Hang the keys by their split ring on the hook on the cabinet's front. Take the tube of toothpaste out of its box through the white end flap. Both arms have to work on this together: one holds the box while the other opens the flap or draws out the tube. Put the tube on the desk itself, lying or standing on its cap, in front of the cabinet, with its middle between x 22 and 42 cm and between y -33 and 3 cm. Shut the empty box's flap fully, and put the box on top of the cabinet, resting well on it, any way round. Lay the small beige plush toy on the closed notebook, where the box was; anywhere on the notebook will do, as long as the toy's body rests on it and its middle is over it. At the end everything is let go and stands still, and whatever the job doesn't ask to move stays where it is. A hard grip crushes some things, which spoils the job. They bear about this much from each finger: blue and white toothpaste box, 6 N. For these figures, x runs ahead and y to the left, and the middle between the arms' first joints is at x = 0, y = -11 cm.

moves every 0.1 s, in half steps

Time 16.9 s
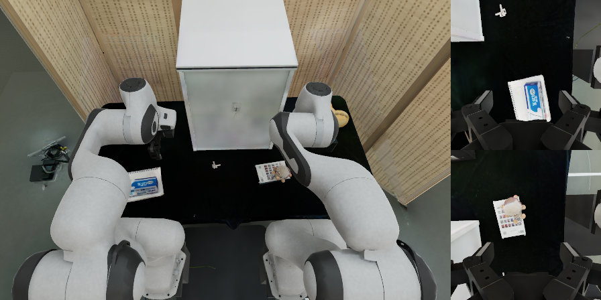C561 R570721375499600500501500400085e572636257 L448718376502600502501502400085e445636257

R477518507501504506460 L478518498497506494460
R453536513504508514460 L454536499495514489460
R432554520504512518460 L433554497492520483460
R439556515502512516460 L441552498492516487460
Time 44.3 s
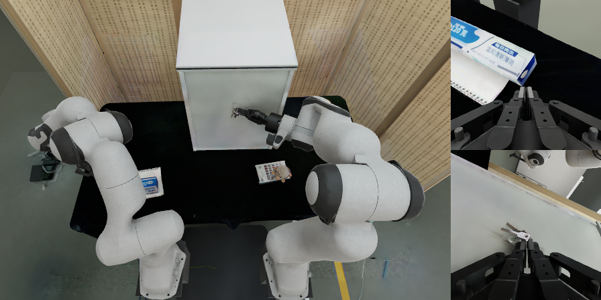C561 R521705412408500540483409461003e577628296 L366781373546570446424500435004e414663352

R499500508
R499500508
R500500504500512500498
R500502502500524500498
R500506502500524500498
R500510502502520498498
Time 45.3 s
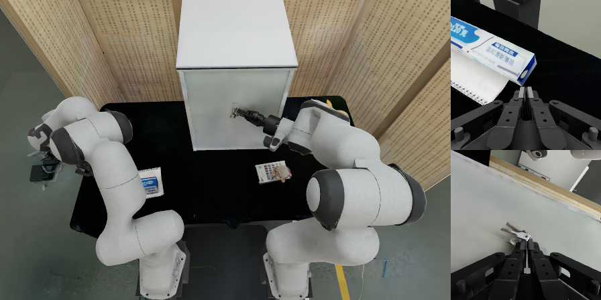C561 R521707412411500546482409464003e576628294 L366781373546570446424500435004e414664352

R504524502504508498498
R504520502504508498498
R504514502504508498498
R506512501504508498498
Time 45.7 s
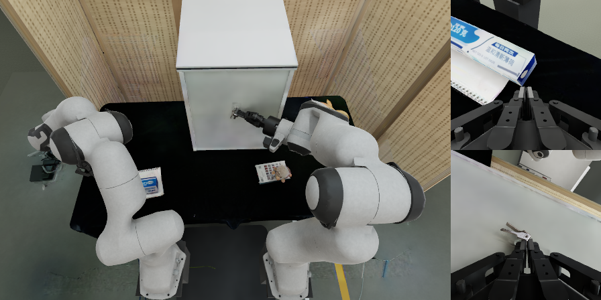C561 R521708412411500546481409464003e576628295 L366781373546570446424500435004e414664352

R506512501504508498498
R506512501504508498498
R506510501504506498498
R506508501502506498498
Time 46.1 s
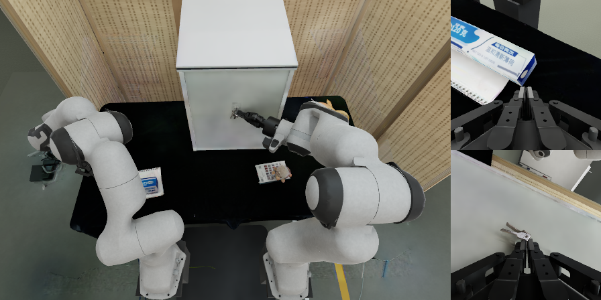C561 R521708412412500547480409463003e576628295 L366781373546570446424500435004e414664352

R506508501502506500498
R504508502
R504506502
R504506502
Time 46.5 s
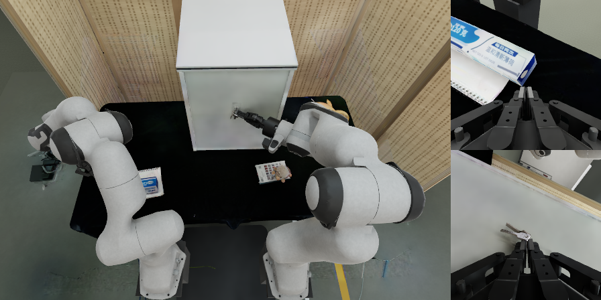C561 R521709412412500548480409463003e576628295 L366781373546570446424500435004e414664352

R504504502
R504504502
R506504497
R505506493
R507506487
R506504483
R504502483
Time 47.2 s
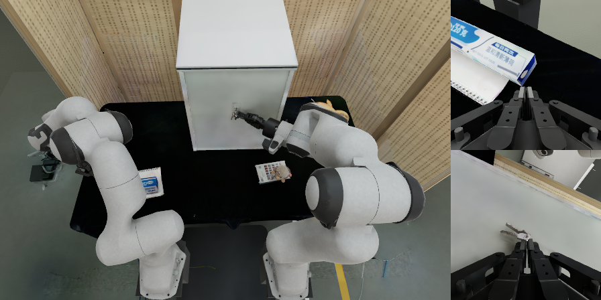C561 R521710412413501549479409464003e576628295 L366781373546570446424500435004e414664352

R502496484
R502494484
R502492486
R502492486
R502492486
R502492486
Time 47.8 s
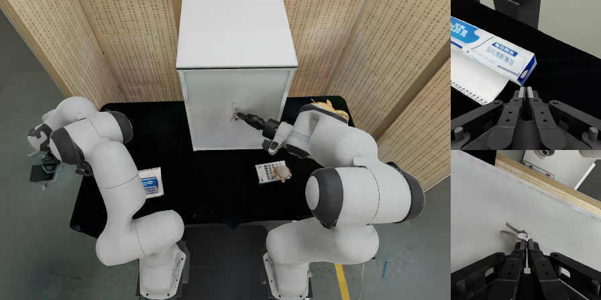C561 R521711412413501549478409464003e576628295 L366781373546570446424500435004e414664352

R501490488
R501488490
R501488490
R499492490
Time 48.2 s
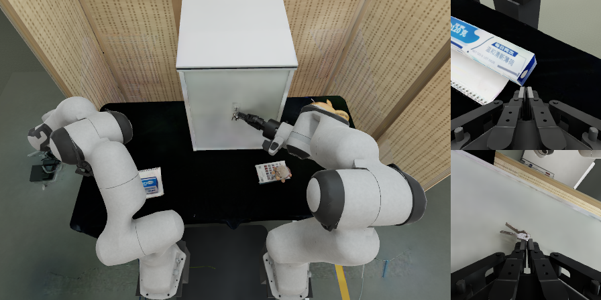C561 R522710411413500550479409464003e577628294 L366781373546570446424500435004e414664352

R499496490
R499498490
R499500490
R499500490
R498502496500498500518
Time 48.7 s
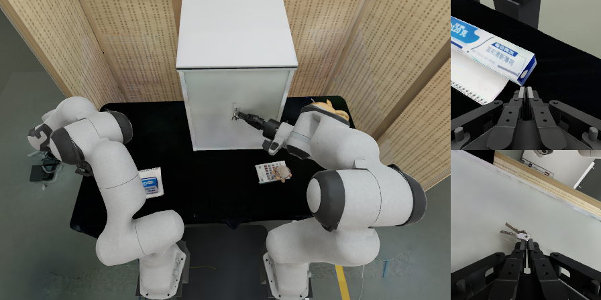C561 R522710411413500550479409463004e577628293 L366781373546570446424500435004e414664352

R498504500500498500518
R498504500500498500515
R498502504500498500507
R519502494
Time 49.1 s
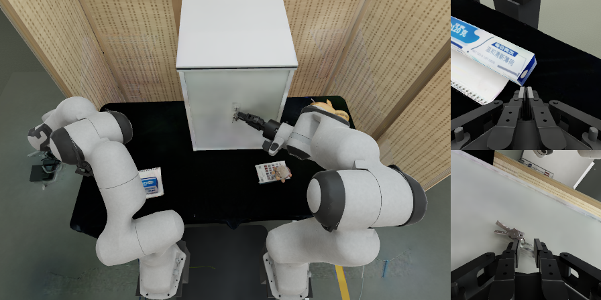C561 R522710411413500550479409463020e577628293 L366781373546570446424500435004e414664352

R538502482
R536502482
R529504475501496494500
R519508468501492490500
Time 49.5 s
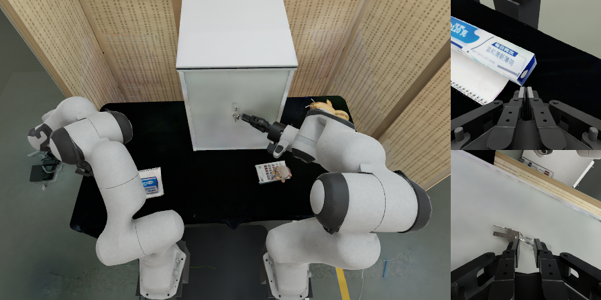C561 R526710408413500550479410463020e578628291 L366781373546570446424500435004e414664352

R497512470502488484500
R485516475502488482500
R478518484502490480500
R477520489500490480500
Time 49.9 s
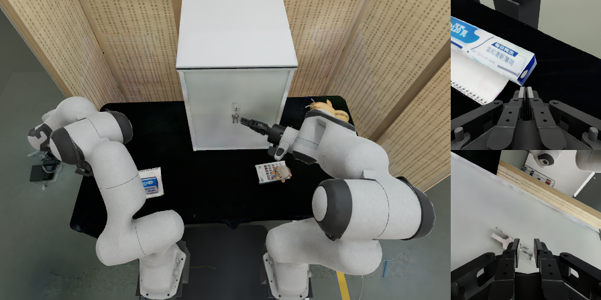C561 R524711404411504546476411460020e579628288 L366781373546570446424500435004e414664352

R477518492500492482500
R479518494500492482500
R481518496500492484500
R481518496498492484500
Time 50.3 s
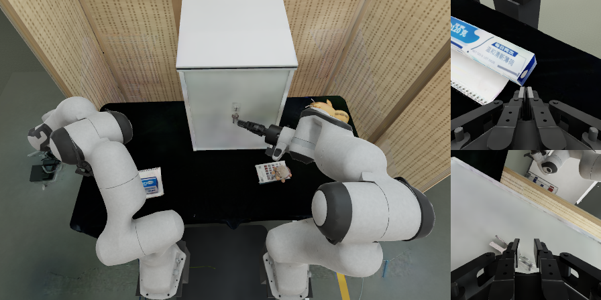C561 R522713403410508544472413459020e578628287 L366781373546570446424500435004e414664352

R484516498498494484500
R488514501498494486500
R492510503499496488500
R496508504499496490500
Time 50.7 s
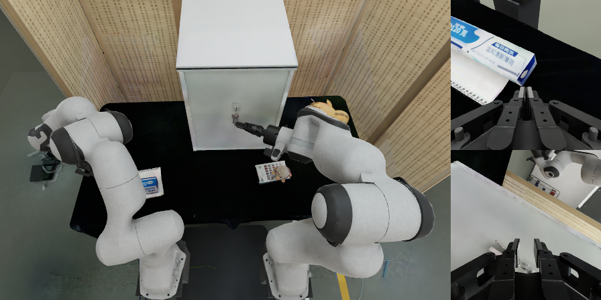C561 R520713402410510543471414458020e578628286 L366781373546570446424500435004e414664352

R496508504499498492500
R496508504497498492500
R496510504497498492500
R496508504497496492500
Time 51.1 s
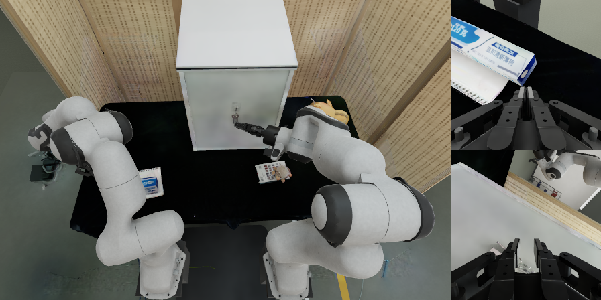C561 R520714402410512542469415458020e578628286 L366781373546570446424500435004e414664352

R499502506
R499498508
R501498508
R501500506
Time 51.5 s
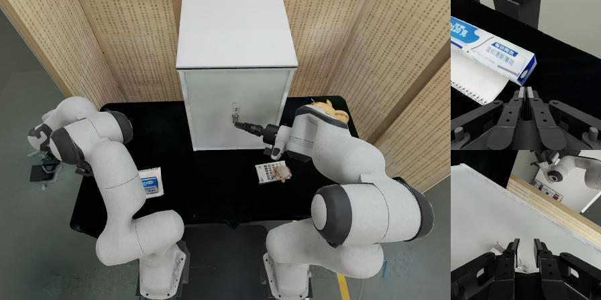C561 R520714402410514541468415458020e578628286 L366781373546570446424500435004e414664352

R500502504
R500504502
R500504502
R500504502
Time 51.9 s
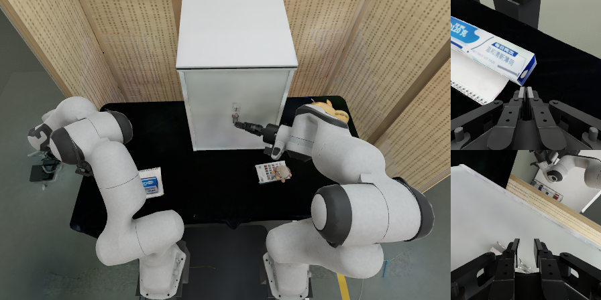C561 R520714402410514541468415459020e578628286 L366781373546570446424500435004e414664352

R500504502
R500504502
R500502502
hold
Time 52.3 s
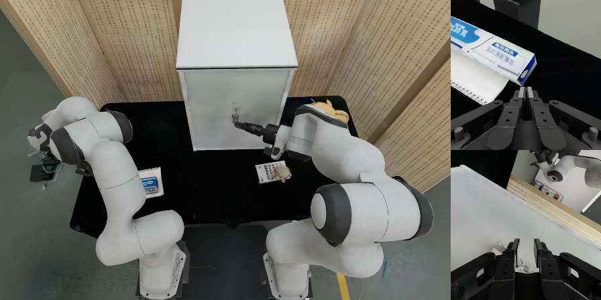C561 R520714402410514541468415459020e578628286 L366781373546570446424500435004e414664352

hold
hold
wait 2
R475512491503494490540
R448522482506488477540
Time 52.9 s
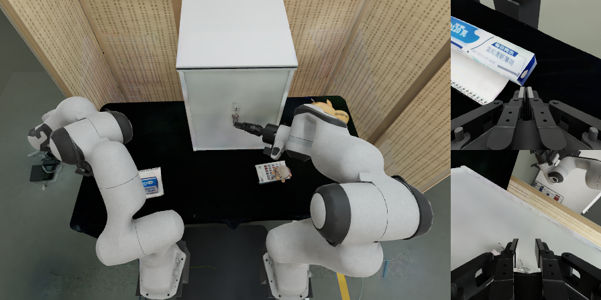C561 R518715402410516540466415459027e577628287 L366781373546570446424500435004e414664352

R441524480507488475540
R429526476509484469540
R424528472510482465540
R437524475509484469537
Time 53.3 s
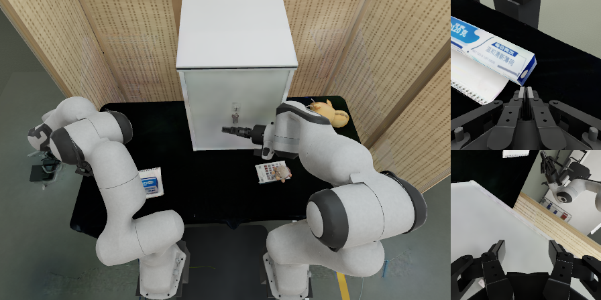C561 R508720399410530533457422454061e575628286 L366781373546570446424500435004e414664352

R433524473509484469528
R431528474508484467520
R441526476507486471511
R435528475506484467500
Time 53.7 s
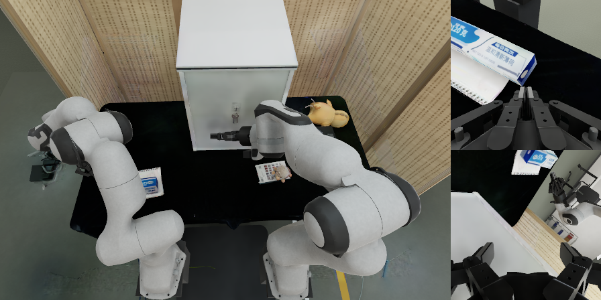C561 R497724394414543526450432446085e573628286 L366781373546570446424500435004e414664352

R431532475504484465500
R439528481505486469500
R433530479505486469500
R429534480504484465500
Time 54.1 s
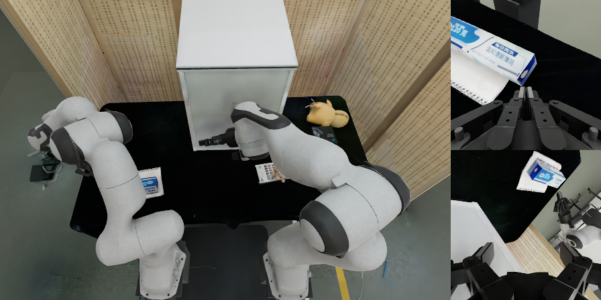C561 R487728390420556520445442440085e570628288 L366781373546570446424500435004e414664352

R440532485503488470500
R434534483504486467500
R430538484504486465500
R440534489505488471500
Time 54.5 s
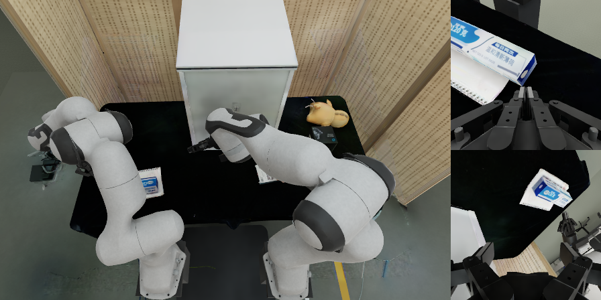C561 R477732386429569515441454434085e566628292 L366781373546570446424500435004e414664352

R434534487505488469500
R430538488506486467500
R441534491505488471500
R432536487505488469500
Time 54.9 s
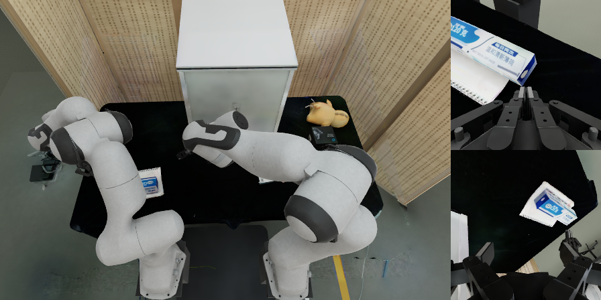C561 R467737383441580511441466427085e561628297 L366781373546570446424500435004e414664352

R430540488504486467500
R439534493505490473500
R431536492504486483500
R426540490503482490500
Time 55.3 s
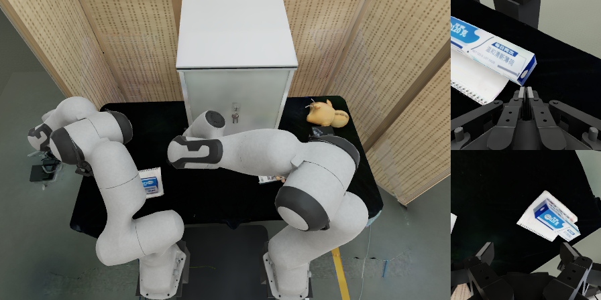C561 R457742379451587508443475421085e556630304 L366781373546570446424500435004e414664352

R420544489503478492500
R437534495502484496500
R433536495502482498500
R427538494502480500500
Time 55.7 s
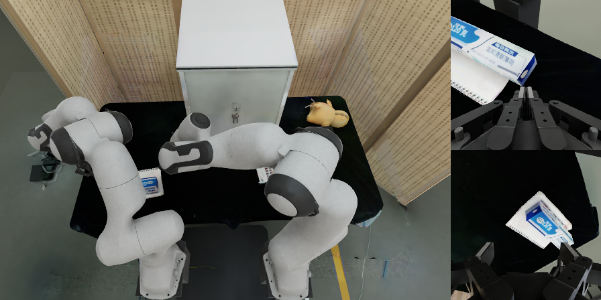C561 R448747377454589503451478416085e550632312 L366781373546570446424500435004e414664352

R416542489502476498500
R431536492502480500500
R427540492502480500500
R425542494502478500500
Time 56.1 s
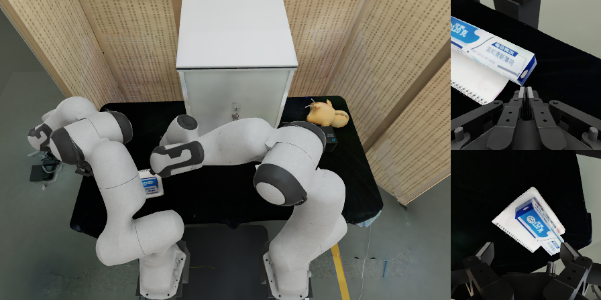C561 R438752374455589498461478411085e545636319 L366781373546570446424500435004e414664352

R415544491504474498500
R431538496502478500500
R429540494502478498500
R427544496502476498500
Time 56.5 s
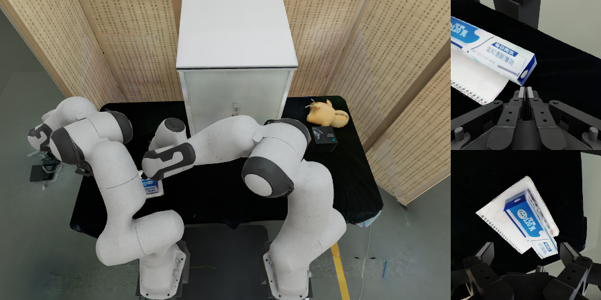C561 R427757372455589494471480406085e538642326 L366781373546570446424500435004e414664352

R419548493502470496500
R433540495500476496500
R429542496500474498500
R425544496502472498500
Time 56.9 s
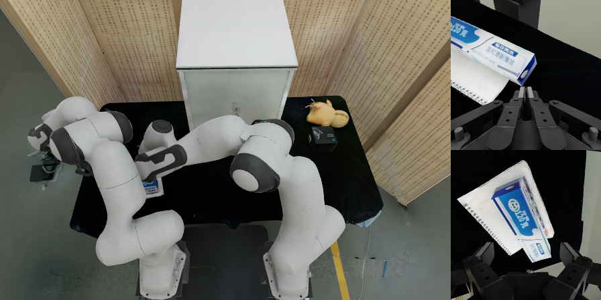C561 R417763370458590489482480404085e531649331 L366781373546570446424500435004e414664352

R417546495502468496500
R431538498502474498500
R425540496502472498500
R423544494504470498500
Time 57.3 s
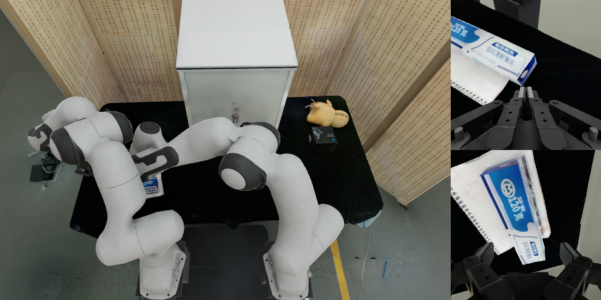C561 R407769368460590484493480402085e524657335 L366781373546570446424500435004e414664352

R417544493504468498500
R427538496504472498500
R431536498504474498500
R440530501504476498500
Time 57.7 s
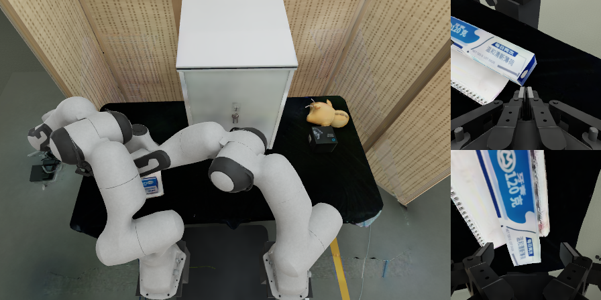C561 R398775366463591480503480402085e518666337 L366781373546570446424500435004e414664352

R446526500504478498500
R452520499504480500500
R458516499504482500500
R464514500504484500500
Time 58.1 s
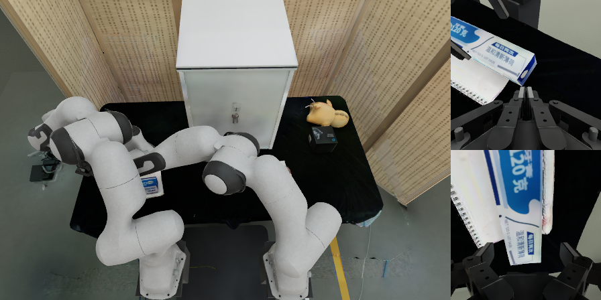C561 R392778366465591478510480402085e513673338 L366781373546570446424500435004e414664352

R470510499504486500500
R472508499504486500500
R474508499504486498500
R474508499504486498500
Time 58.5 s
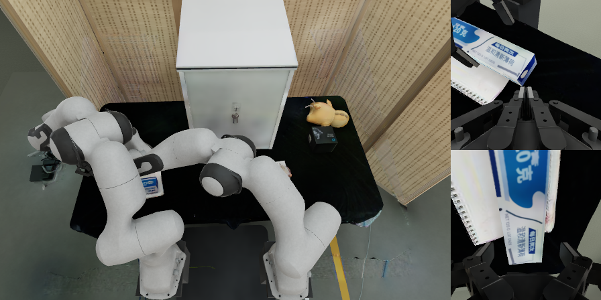C561 R389780365466591477513480403085e511677338 L366781373546570446424500435004e414664352

R478504498504488500500
R482502498502490500500
R488500499502490500500
R490498499504490500500
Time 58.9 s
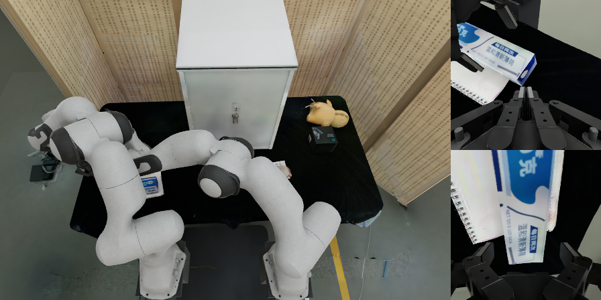C561 R388781365467591476514480403085e510679338 L366781373546570446424500435004e414664352

R492496499504492500500
R492496497504492500500
R494496497502494500500
R496498496
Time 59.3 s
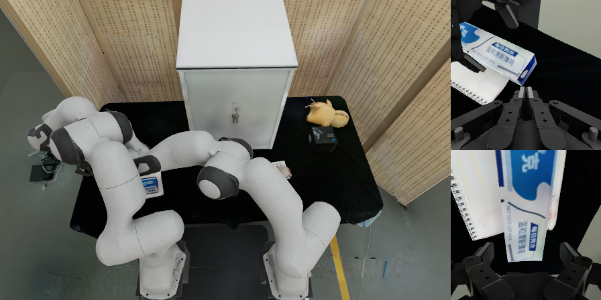C561 R387780365468592477517481403085e509680337 L366781373546570446424500435004e414664352

hold
hold
hold
hold
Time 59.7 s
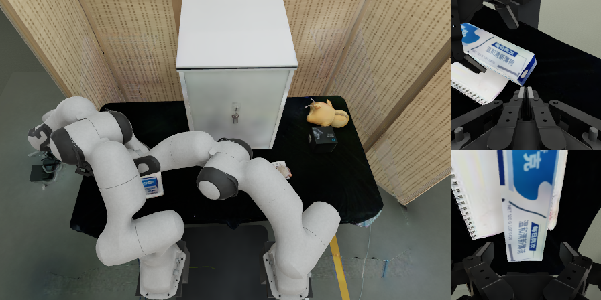C561 R387780365468592477518482403085e509680337 L366781373546570446424500435004e414664352

hold
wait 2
Re515508525
Re527520547
Re540536568
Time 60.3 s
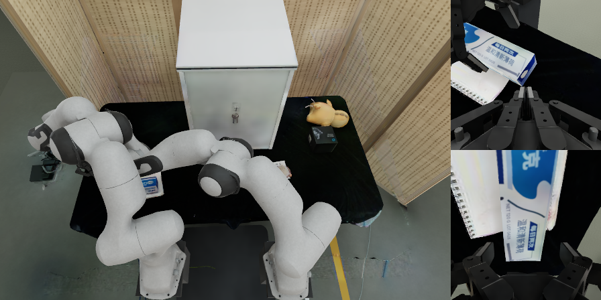C561 R387780365468592477519482403085e511681340 L366781373546570446424500435004e414664352

R500500504e545548578
R500500504e544556574
R496500500
R489498495
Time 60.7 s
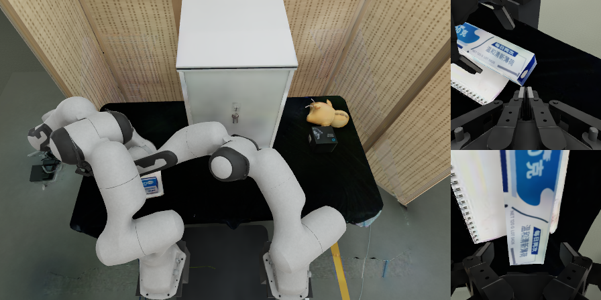C561 R388781366468591476517480403085e517687349 L366781373546570446424500435004e414664352

R489494491
R491490491
R495488494
R500490502
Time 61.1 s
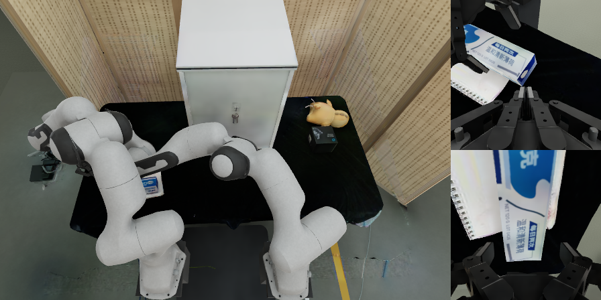C561 R386780365467591476517481403085e517689350 L366781373546570446424500435004e414664352

R504496504
R506500503
R506502501
R504502502
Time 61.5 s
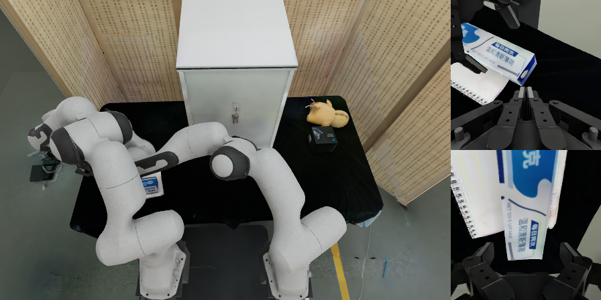C561 R387780365468592476517481403085e517689350 L366781373546570446424500435004e414664352

R504502500
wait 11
R496510496504498502500 L504506502
R491524491 L506512503
R491522491 L506512503
R485530492 L509516505
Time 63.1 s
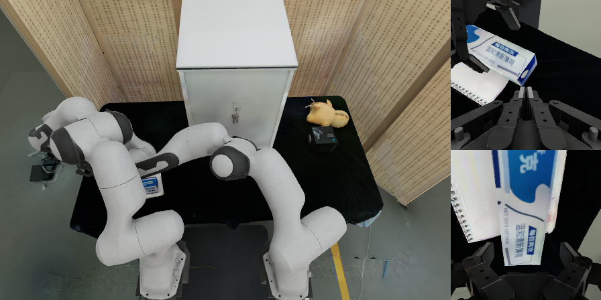C561 R387782364469592476518482403085e517689350 L367782373547570446424500435004e414664353

R483532494 L511518507
R479532496 L511518509
R480526498 L507514509e493496495
R478522502 L505514509e491496493
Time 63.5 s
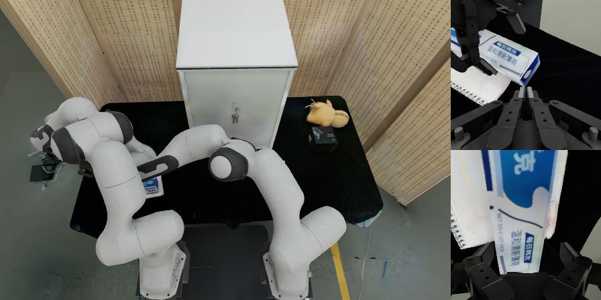C561 R387786362469592476519481404085e516691350 L368784373548569446424501435004e413665353

R476520505 L503514510
R474522505 L499514506501500506496
R472524505 L496514504501502508514
R472524505 L496516504501502508500
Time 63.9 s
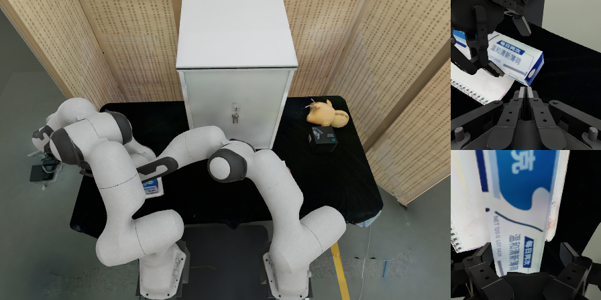C561 R387788362469592476519481404085e515692350 L369785374548569446424502435008e413665353

R475518507504502504500 L496514504501502508500
R477514509504502504500 L496512502501500508491
R477508509 L494510501501500508486
R479506510 L494510501501500508490
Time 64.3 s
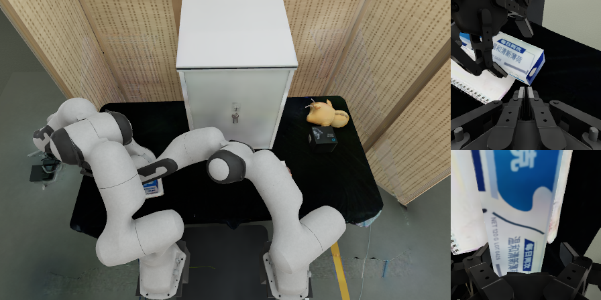C561 R386789361469592477519482403085e514694349 L370785374548569446424502435004e413665353

R479506510 L496510500501500508500
R483506508 L496510500501500506500
R486506504 L498506496
R492504501 L499504494
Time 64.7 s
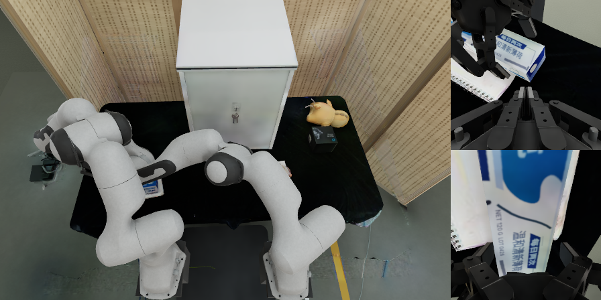C561 R384790362468592478518483403085e513695348 L369786375547571447424501435004e413665353

L499500494
L502498496
R502498502 L502496498
R502496502 L502494498
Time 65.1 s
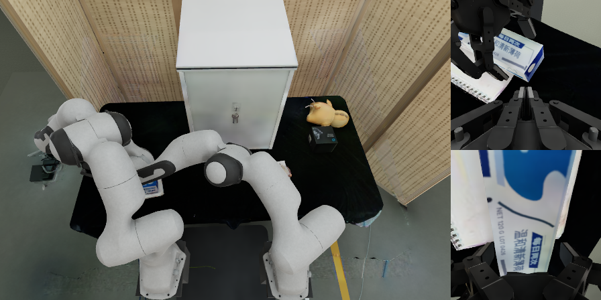C561 R383790363467592478518484403085e512696348 L369787375546571446424500435004e412665353

R504498500 L502494500
R504498500 L502494500
R504498498 L502496500
R504498498
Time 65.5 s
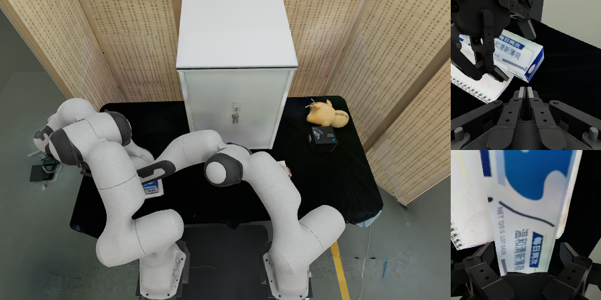C561 R383790363467592478518484403085e512696348 L369786375546571447424500435004e412665353

R504498498
R504498498
R504498498
R504498498
R504498498
R504498498
R504498498
R504498498
R504498498
R504498500500500500472 L500502500
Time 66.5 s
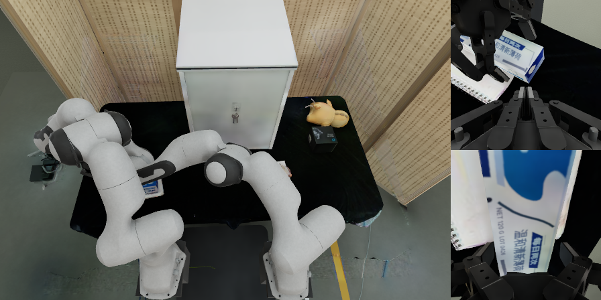C561 R383790362467592478518484403084e512696348 L369786374546571447424501435004e413664352

R504498500500500500472 L500506500
R502498500500500500476 L502508502
R502496500500500500485 L504510502
R502492498510502503494 L504512502
